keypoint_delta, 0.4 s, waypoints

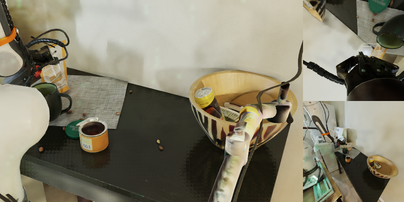R -291 542 1062, 55 42 72, -76 61 22, 3. Camera 761, 0 54 84, 100 0 0

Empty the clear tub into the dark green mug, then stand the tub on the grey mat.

R552476582482595419485582418
